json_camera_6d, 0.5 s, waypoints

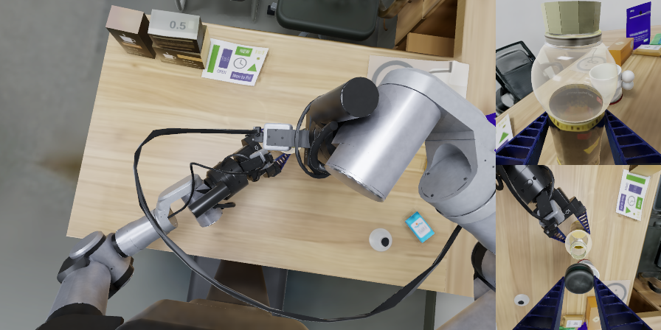R 120 -53 564, -13 -6 99, 3 -100 -6, 40. L 99 -71 768, 80 -55 24, 53 84 15, 67. Camera 908, 0 -11 -99
{"right": {"position": [0.120, -0.053, 0.564], "rotation": [-0.990, -0.026, -0.136, 0.035, -0.998, -0.060], "gripper": 0.040}, "left": {"position": [0.099, -0.071, 0.768], "rotation": [0.279, -0.010, -0.960, 0.530, 0.835, 0.145], "gripper": 0.067}}

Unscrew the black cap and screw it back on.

{"right": {"position": [0.119, -0.055, 0.566], "rotation": [-0.991, -0.027, -0.134, 0.035, -0.998, -0.057], "gripper": 0.000}, "left": {"position": [0.097, -0.070, 0.767], "rotation": [0.260, -0.023, -0.965, 0.543, 0.830, 0.127], "gripper": 0.027}}
